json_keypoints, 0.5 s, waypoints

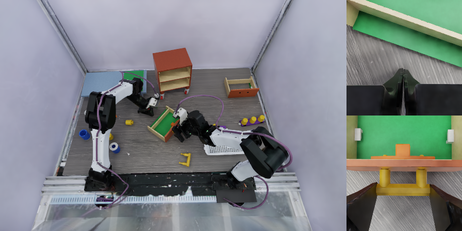R 261 -53 57, 49 63 -60, 79 -61 0, 68. L 377 102 25, -22 -67 -71, -95 31 0, 3. Camera -164 -24 929, 51 0 -86, -1 -100 -1
{"right": {"points": [202.7, -128.5, 128.9, 226.2, -25.9, 56.5, 295.8, -79.2, 56.6]}, "left": {"points": [403.2, 182.3, 110.5, 366.4, 105.5, 25.2, 387.9, 98.4, 25.3]}}

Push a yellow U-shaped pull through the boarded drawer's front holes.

{"right": {"points": [201.4, -127.6, 129.1, 242.7, -37.7, 57.4, 279.3, -66.4, 57.6]}, "left": {"points": [403.6, 180.4, 104.9, 368.5, 103.4, 19.0, 389.7, 96.5, 19.5]}}
